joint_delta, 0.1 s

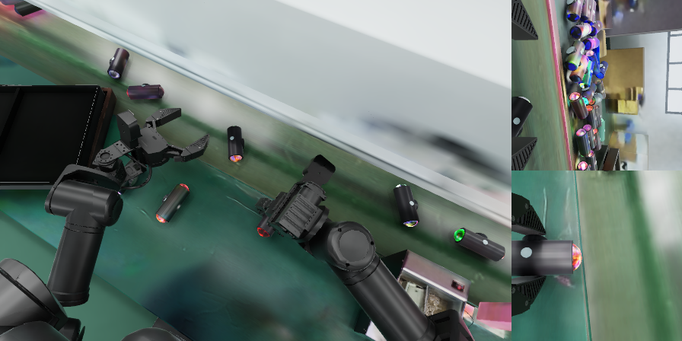R joints -43 -22 62 -105 -132 15 -84, 371 61 51, 11 27 -96, -10 -96 -28, 51. L joints 16 11 28 -122 11 29 -36, 483 343 125, 93 -25 -28, -26 -97 1, 108. Camera 178 -1 780, 36 20 -91, 49 -87 0

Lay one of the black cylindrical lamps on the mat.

R492511552453522448489459
